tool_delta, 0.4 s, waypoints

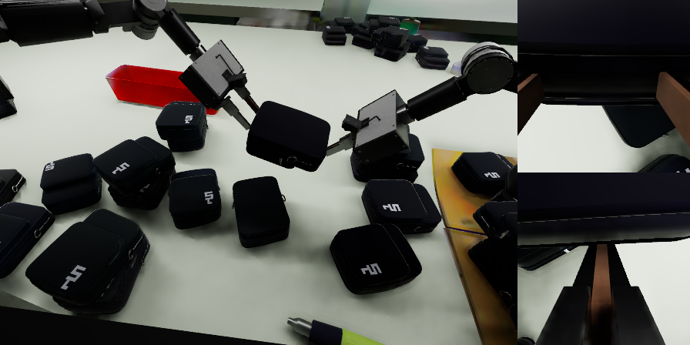R 168 391 433, -62 75 24, 33 -3 94, 0. L -19 337 496, 63 75 -21, -31 0 -95, 61. Base. Head 6 47. Camera 612, 0 73 68, 100 0 0

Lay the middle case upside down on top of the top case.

R494492509497493504500 L484497513496492504499 B500500507
